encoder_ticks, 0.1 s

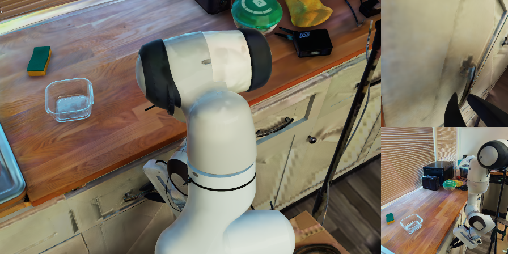R joints -15 21 2 -160 134 130 -41, 368 24 51, 63 45 -64, -59 -26 -76, 18. Camera -287 216 1212, 55 -28 -79, -45 -89 0
1872,2281,2068,229,3577,3524,1583,18

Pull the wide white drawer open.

1872,2281,2066,229,3580,3536,1585,0
